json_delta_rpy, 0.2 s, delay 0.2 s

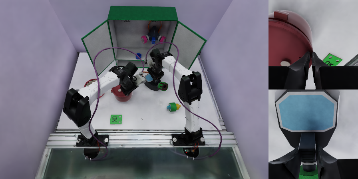R 415 -127 69, 15 11 -98, 56 -83 -1, 26. L 274 79 122, 14 -27 -95, -86 -50 2, 7. Camera -107 37 850, 49 0 -87, -1 -100 0

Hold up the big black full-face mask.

{"right": {"grip": 0.00}, "left": {"position": {"x": 0.0, "y": -0.1, "z": -2.4}, "grip": 0.00}}
